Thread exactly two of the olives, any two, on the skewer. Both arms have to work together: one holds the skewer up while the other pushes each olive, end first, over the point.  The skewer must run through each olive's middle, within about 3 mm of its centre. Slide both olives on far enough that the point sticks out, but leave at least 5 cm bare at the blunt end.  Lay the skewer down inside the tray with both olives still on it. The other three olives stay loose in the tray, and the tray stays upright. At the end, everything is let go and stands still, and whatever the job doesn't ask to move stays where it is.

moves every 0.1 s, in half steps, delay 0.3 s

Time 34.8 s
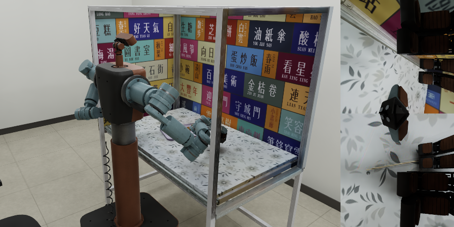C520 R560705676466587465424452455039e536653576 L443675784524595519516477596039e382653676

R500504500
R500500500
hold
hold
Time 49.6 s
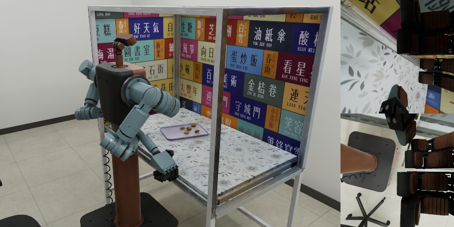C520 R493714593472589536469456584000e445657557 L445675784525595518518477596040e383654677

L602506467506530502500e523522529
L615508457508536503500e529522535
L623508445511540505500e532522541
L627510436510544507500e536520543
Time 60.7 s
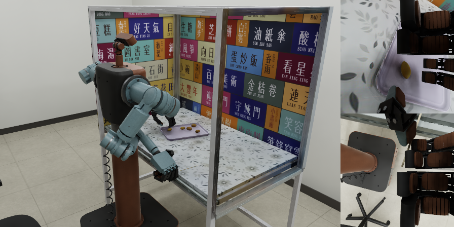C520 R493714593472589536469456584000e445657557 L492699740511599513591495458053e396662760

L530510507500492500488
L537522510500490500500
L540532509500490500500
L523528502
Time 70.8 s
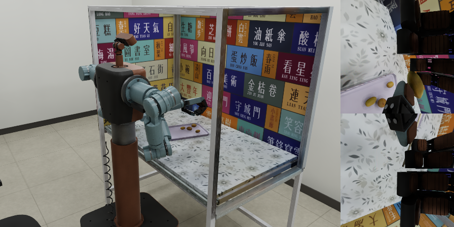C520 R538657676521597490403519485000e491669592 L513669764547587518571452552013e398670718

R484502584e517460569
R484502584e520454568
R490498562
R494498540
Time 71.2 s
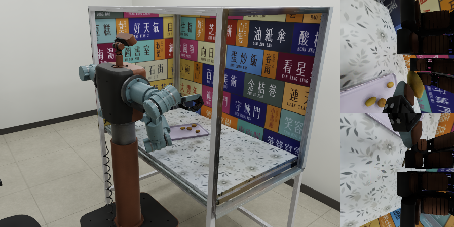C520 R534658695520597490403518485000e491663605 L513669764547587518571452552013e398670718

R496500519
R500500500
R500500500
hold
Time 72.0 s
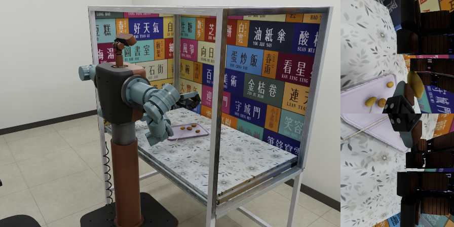C520 R532658704521597490403519485000e492657613 L513669764547587518571452552013e398670718

R468534487494492523540
R451548482493488534519
R441560480490486542500e497514483
R439562478491486543500e507512483
R442560478490486542500
R439562478490486542500
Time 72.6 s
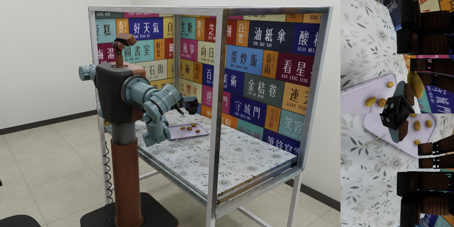C520 R521668701497599484403493476037e489660611 L513669764547587518571452552013e398670718

R439562478490486542500
R449568485492490531500e518512478
R457574491496494519500e526514474
R477560494495496506500
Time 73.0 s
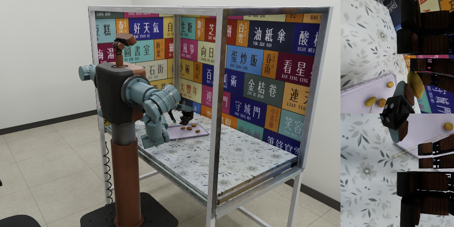C520 R508682696469591474414461467038e488662607 L513669764547587518571452552013e398670718

R488542499
R493520500
R498506499
Re510500500
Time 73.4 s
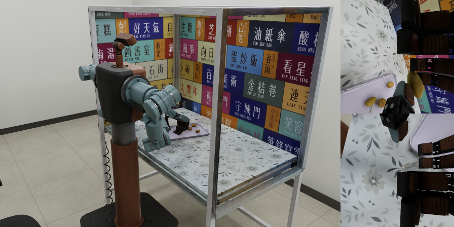C520 R502694695461587471419453466038e490664603 L513669764547587518571452552013e398670718

Re510500500
hold
hold
hold
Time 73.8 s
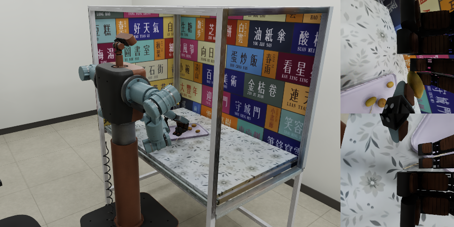C520 R501695695461588471419453466038e490665603 L513669764547587518571452552013e398670718

R500502500
R498504499
R498504499
R498504499
R498504499e520498500
R498504499e523498499
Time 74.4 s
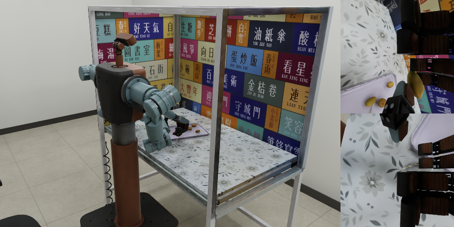C520 R501696695461587471419453466038e491665602 L513669764547587518571452552013e398670718

R503504500
R500504500
R498504499
R498506499
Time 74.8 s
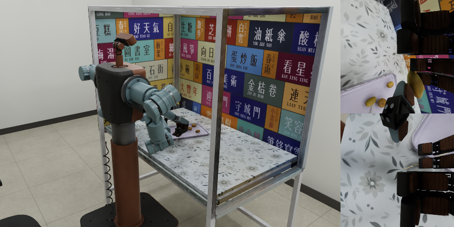C520 R501696695461588471419453466038e493664602 L513669764547587518571452552013e398670718

R498506499e516498499
R498504499e517498500
R503504500
R500504500
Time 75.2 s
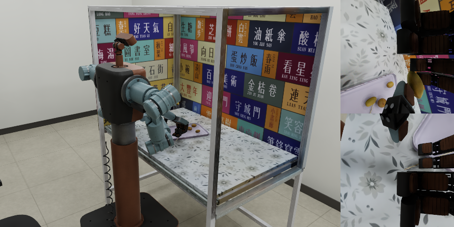C520 R500698695461587471419452466038e493665602 L513669764547587518571452552013e398670718

R500504500
R500506500
R500506500
R498504499
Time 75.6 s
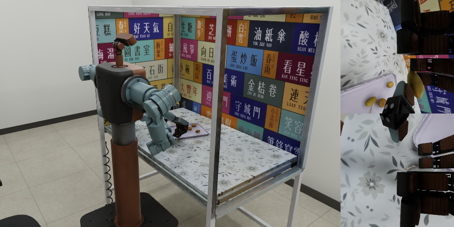C520 R500698695461588471419453466038e495664602 L513669764547587518571452552013e398670718

R498504499e514498500
R500504500e517498500
R503504500
R500506500
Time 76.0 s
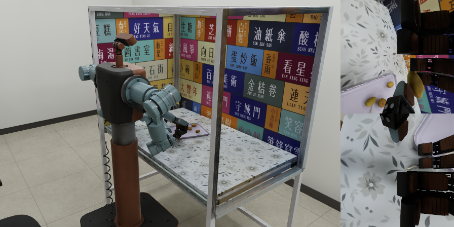C520 R500699695461587471419452466038e495664602 L513669764547587518571452552013e398670718

R500506500
R500506500
R500504500
R500504500
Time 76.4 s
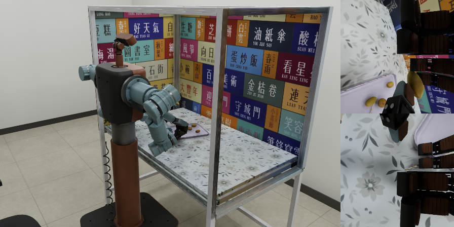C520 R500700695461588471419453466038e497664602 L513669764547587518571452552013e398670718

R500504500
R501504498
R501506498e513498499
R500506500e513498499
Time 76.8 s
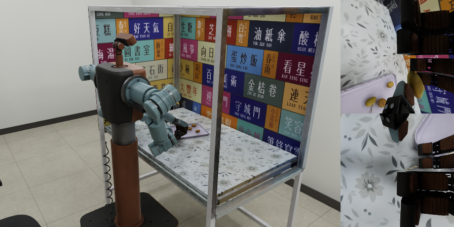C520 R500701695461587471419453466038e497664601 L513669764547587518571452552013e398670718

R503504500
R500504500
R500504500
R500504500
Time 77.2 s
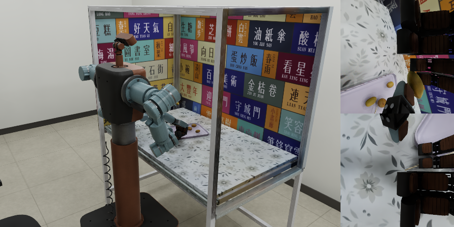C520 R500702695461588471419453466038e498664601 L513669764547587518571452552013e398670718

R500506500
R500506500
R500500500
R500500500
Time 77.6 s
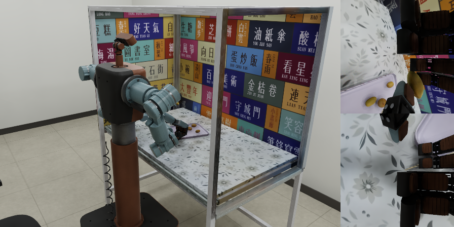C520 R500703695461588471419453466038e498664601 L513669764547587518571452552013e398670718

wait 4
R502502494500492500500
R503502490500484500500
R506502482500480500500
R507502476500474500500
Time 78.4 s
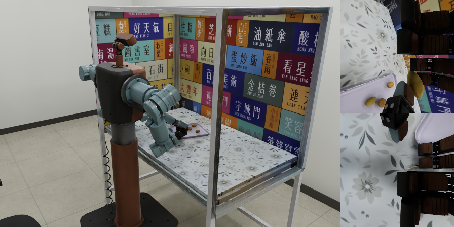C520 R500703695462588470420453463037e500665600 L513669764547587518571452552013e398670718

R509502474500474500500
R511504474500478500500
R510502480500484500500
R510502480500486500500
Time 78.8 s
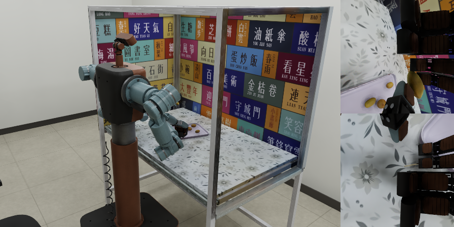C520 R501703690468588464428453449038e506666593 L513669764547587518571452552013e398670718

R510502475500484500500
R513502472500484500500
R508502481500490500500
R507500483500492500500
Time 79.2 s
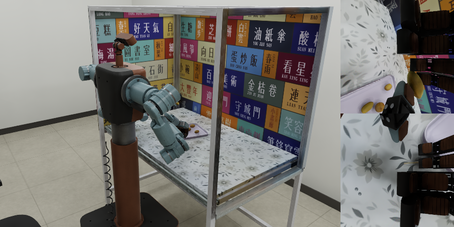C520 R502703686473588461436453439038e512666587 L513669764547587518571452552013e398670718

R509502477500490500500
R511502474500490500500
R508502481498492499500
R508502481500494500500
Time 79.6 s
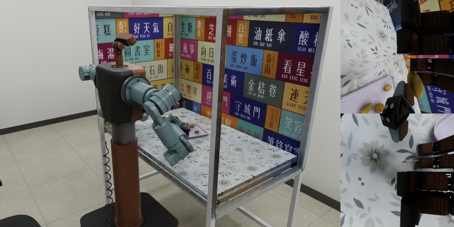C520 R504704681477588458441453434038e517665581 L513669764547587518571452552013e398670718

R509502477500492500500
R511502474500492500500
R508500481500494500500
R510502480500496500500
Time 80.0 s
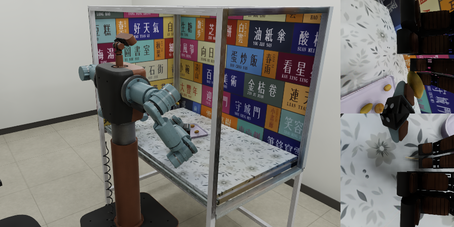C520 R506704676480588457445453431038e521664576 L513669764547587518571452552013e398670718

R510502475500494500500
R510504475498494499500
R507502483
R507502483500498500500
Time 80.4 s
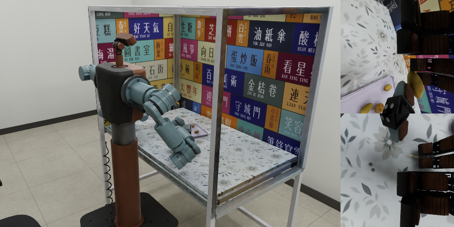C520 R508705671482588456449453428038e524662571 L513669764547587518571452552013e398670718

R508502481499496502500
R508502481
R507500483500498500500
R506500485500496500500
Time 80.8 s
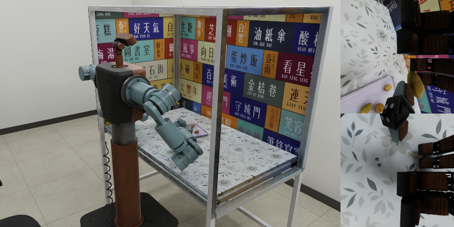C520 R509705667483588455451453427038e526661567 L513669764547587518571452552013e398670718

R504500491
R503500492
R504502491
R505502489501498498500
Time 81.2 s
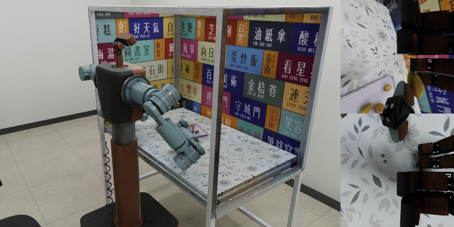C520 R511705664484587454453453426038e528659563 L513669764547587518571452552013e398670718

R505500489
R504500491
R503502492
R502502494500498500500
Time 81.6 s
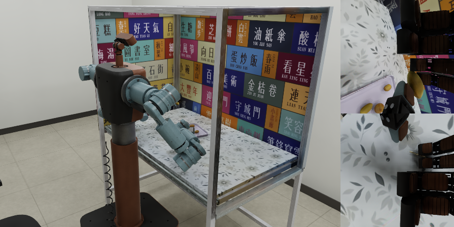C520 R511705662485588454453453425038e528659561 L513669764547587518571452552013e398670718

R502500494e509492494
R502500494
R503500495
R503500495
